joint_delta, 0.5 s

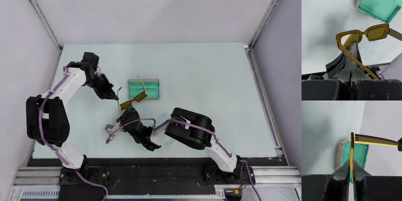R joints 68 129 62 48 34 -79, 307 128 62, 81 52 -28, 23 16 96, 4. L joints -8 98 75 -53 20 -43, 323 180 134, 19 -39 -90, 50 -75 43, 0. Camera -177 0 950, 51 2 -86, 0 -100 -2

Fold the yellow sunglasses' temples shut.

R500500500500500500496 L425564478643476422500
